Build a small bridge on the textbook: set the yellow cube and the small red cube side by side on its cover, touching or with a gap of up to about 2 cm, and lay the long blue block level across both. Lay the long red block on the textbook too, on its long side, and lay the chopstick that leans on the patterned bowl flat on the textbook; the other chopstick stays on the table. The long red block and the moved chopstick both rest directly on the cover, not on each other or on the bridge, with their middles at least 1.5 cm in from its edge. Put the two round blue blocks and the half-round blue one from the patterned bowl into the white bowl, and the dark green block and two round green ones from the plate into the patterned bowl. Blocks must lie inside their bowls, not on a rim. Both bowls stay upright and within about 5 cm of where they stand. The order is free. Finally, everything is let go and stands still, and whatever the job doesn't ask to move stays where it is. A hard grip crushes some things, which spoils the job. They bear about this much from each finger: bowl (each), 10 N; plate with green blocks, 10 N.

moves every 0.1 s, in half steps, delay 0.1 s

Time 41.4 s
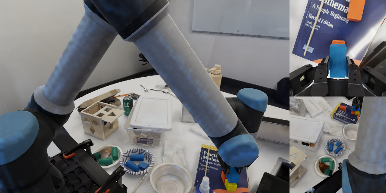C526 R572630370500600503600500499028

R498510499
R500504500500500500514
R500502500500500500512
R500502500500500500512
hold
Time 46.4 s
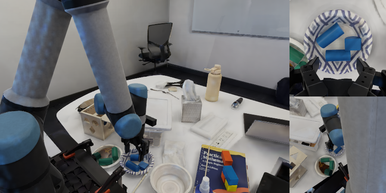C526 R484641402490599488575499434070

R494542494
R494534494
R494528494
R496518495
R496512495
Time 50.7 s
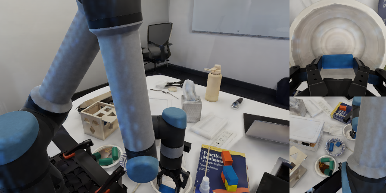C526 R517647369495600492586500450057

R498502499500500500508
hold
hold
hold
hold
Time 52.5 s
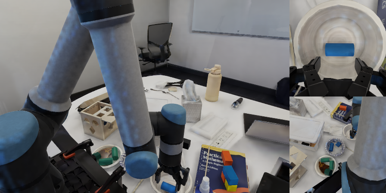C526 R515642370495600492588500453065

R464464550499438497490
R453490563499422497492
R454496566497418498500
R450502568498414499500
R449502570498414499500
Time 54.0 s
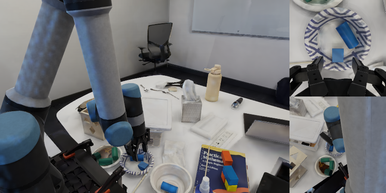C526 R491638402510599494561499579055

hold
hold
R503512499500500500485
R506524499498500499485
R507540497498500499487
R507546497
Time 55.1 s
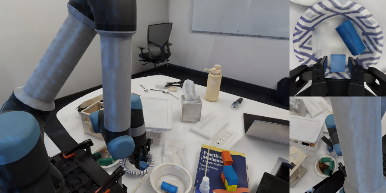C526 R492650401510599493561499579040

R503510499
R503504499
hold
R503500499500500500475
R502500501500500500475
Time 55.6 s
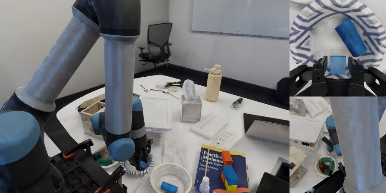C526 R493652401510599493561499579039

R502500501500500500478
R502500501500500500488
R501500498500500500488
R500500500500500500488
R500486500
R497474501
R504442498502510501490
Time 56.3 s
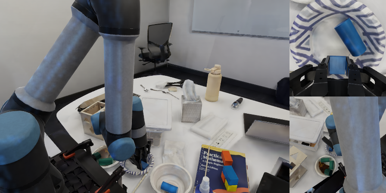C526 R493651401510599493561499579027

R509420494504518500490
R532416480508540503490
R549432467510556504490
R568460456511574505490
R575478453511580505490
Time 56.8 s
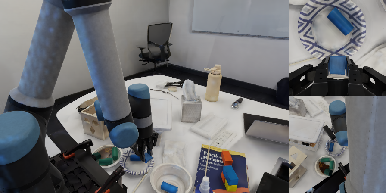C526 R499636397506600495580498560027

R580492449511584505490
R581494447511584505490
R573510452511576505490
R567526457511568505490
R547548470508548503490
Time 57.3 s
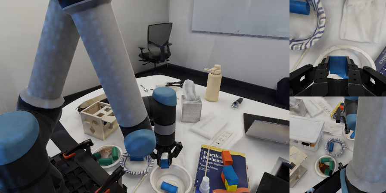C526 R516635386501600502600499501027

R532556480504532500490
R513548491502514501490
R507532497502506501490
R502514501
R500506500
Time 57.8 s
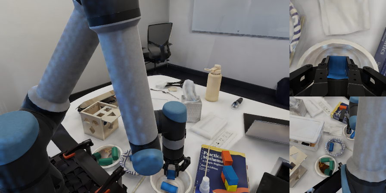C526 R521645382500600505598500482027

hold
hold
R500512500
R502526501504498498490
R500530500
R500524500
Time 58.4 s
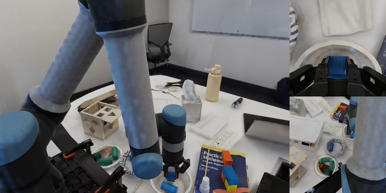C526 R521648383501600506598500482027

R498514499
R500510500
R500504500500500500514
R500502500500500500508
R500502500500500500508
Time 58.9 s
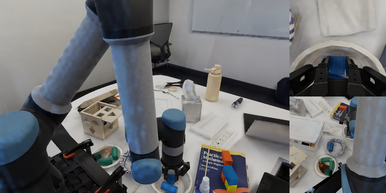C526 R521651383501600507598500483032

hold
hold
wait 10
R500484500
R500470500
R489432507
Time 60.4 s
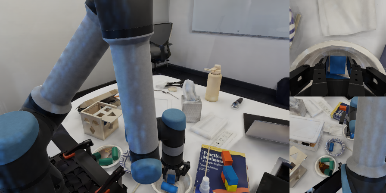C526 R521650383501600507598500483035

R476408516504498500500
R445408539510492499500
R423430555514488500500
R395468573519486500540
R387492578521486501540
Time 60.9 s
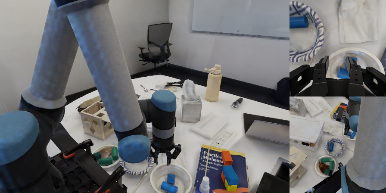C526 R511634390501599513599501487036

R387514578521486501540
R398520573519486500534
R425526555513490499521
R449528539509494501507
R477518518
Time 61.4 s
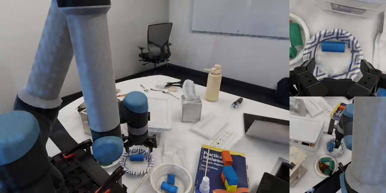C526 R489637405499596527600502497084

R489508507
hold
hold
hold
R497512505498498499486
R497524508497496501486
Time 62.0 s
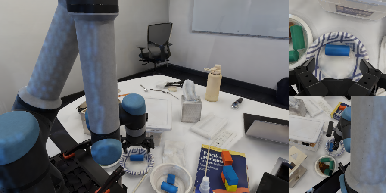C526 R487639407498596528600503498083

R497540512499496502487
R499546513
R499544513
R500538512
R502528508
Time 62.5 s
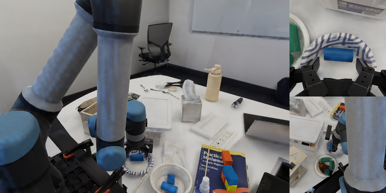C526 R486647409497596527600503500069

R500524507
R501516506
R501510503
R503504502
hold
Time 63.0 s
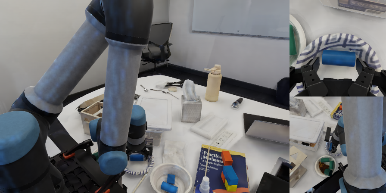C526 R486651411497596527600503500069

R502500501499500497477
R501498498498500499477
R500498500500500500479
R500500500500500500489
R502500501500500500489
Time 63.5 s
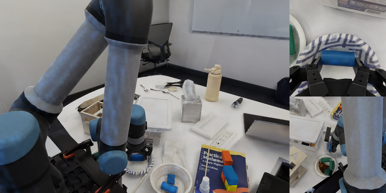C526 R486651411497596527600503500057

R501500498500500500489
hold
hold
hold
hold
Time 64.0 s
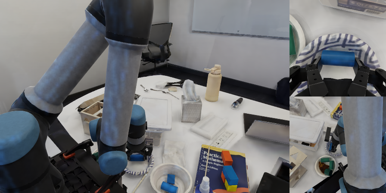C526 R487651411497596527600503500057

R508484491498504499490
R516470482497506501490
R540436459493514500490
R557414439490520501490
R579410420488530500490
R589426412486534500490
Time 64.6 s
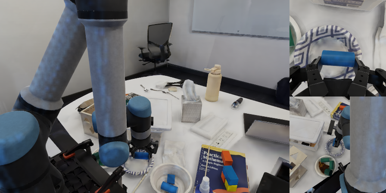C526 R494640402499597523599503490057

R597450410486536500490
R597462410484534499490
R584490423486530500490
R575506434488526500490
R551532457493518500490
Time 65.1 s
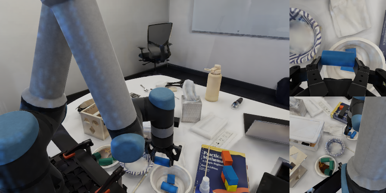C526 R514631383503599511594501465057

R534546469496512500490
R513544487497506501490
R506530494
R503512499
R503506499
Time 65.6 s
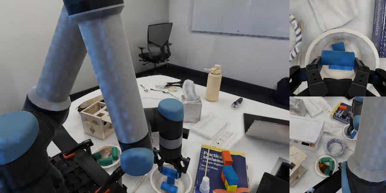C526 R519639378503600508591501458057

hold
hold
R512510503
R519522507
R517526506
R507522504
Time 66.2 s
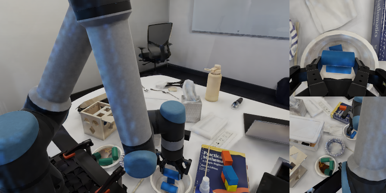C526 R521642379503600508591500458057

R502512501
R500508500
R501502498501500498514
R500502500501500498508
R500500500500500500508
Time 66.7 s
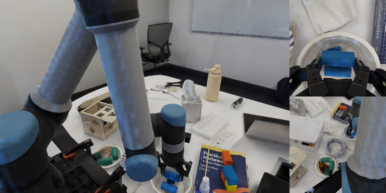C526 R521644379504600508591500458062

hold
hold
hold
hold
hold
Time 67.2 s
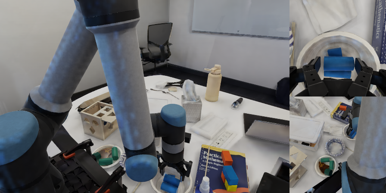C526 R521644379503600508591500458065

hold
hold
hold
hold
hold
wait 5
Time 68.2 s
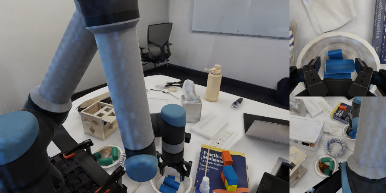C526 R521644379503600508591500458065

hold
hold
hold
R499486502
R499472502
R480456509497498498500
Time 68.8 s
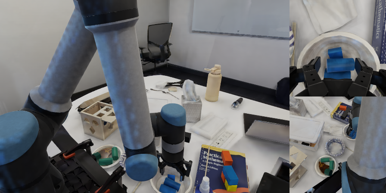C526 R521643379503600508591500458065

R460448515495496497500
R423462532489494495500
R401480541484494495500
R378496551480492494500
R374496550480492494500
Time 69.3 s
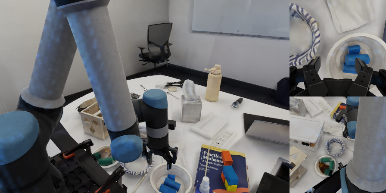C526 R507635385506600500592494461065

R370496553480492494500
R372498554480492494500
R372496554481490493500
R372496554481490493500
R370496553481492493500
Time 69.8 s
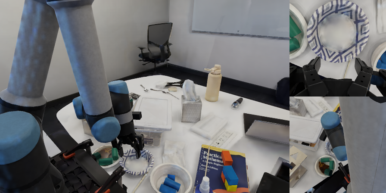C526 R478634398511598485594484470065

R369496554480492494500
R370496555480492494500
R373496555480490494500
R385496551483492494500
R398496545484492495500
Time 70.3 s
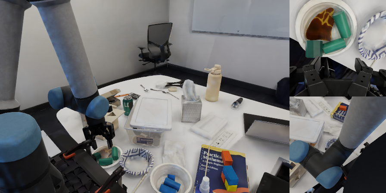C526 R448633410517594470595476479065

R430498532489496495500
R453500522492496497500
R480500509
R491502504
hold
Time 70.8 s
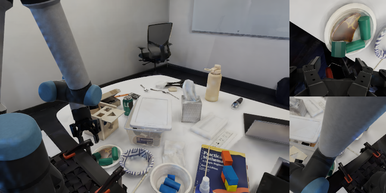C526 R435633416521591465595472484065

hold
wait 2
R504514493500502500488
R509528486498502499488
R513544480498502499490
R512550477
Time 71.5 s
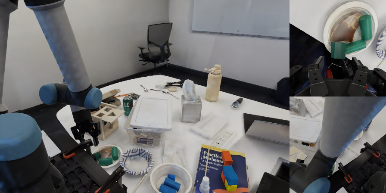C526 R436636414521591464595472484053

R511548479
R510544480
R507534485
R506528487
R504516490
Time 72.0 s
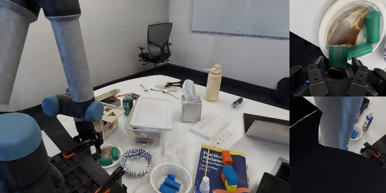C526 R438645411521591464595472483053

R503512492
R502506494
R500504496
R502500497500500500471
R501500498500500500471
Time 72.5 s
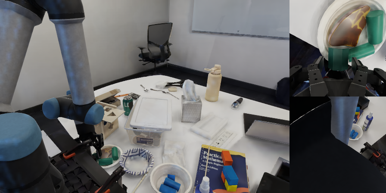C526 R439647410521591464595472483052

R501500498500500500474
R499500497500500500488
R499500497500500500488
R500500500500498500488
hold
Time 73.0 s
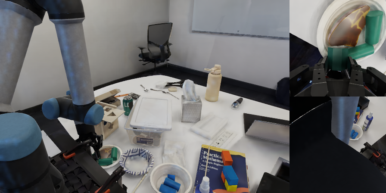C526 R439647409521591464595472484036

hold
hold
hold
R500484500
R500468500
R500428500
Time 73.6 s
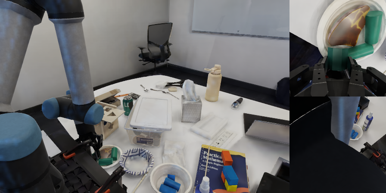C526 R439646409521591464595472484036

R500402500
R514390500503494502490
R528398497506488506490
R565434487513470513490
R593464480519456519490
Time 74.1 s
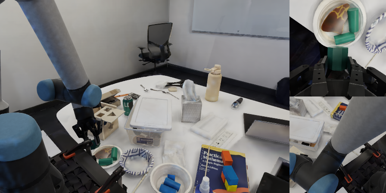C526 R442626409521592467596475489036

R626504473523440527490
R632518474525438528490
R593518480519456519490
R594538479519454519490
R607560477521448523490
